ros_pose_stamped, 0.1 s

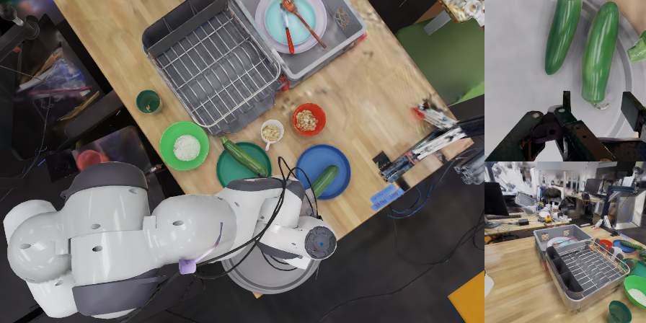R 528 -220 87, -1 -2 -100, 100 -8 -1, 56. Camera 438 -36 1140, 3 6 -100, 90 -43 0
pose: {position: {x: 0.5285, y: -0.2202, z: 0.0873}, orientation: {x: 0.734, y: 0.680, z: -0.008, w: 0.003}}
gripper: {position: 0.0557}

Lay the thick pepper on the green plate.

pose: {position: {x: 0.5380, y: -0.2205, z: 0.0757}, orientation: {x: 0.734, y: 0.680, z: 0.001, w: 0.000}}
gripper: {position: 0.0550}
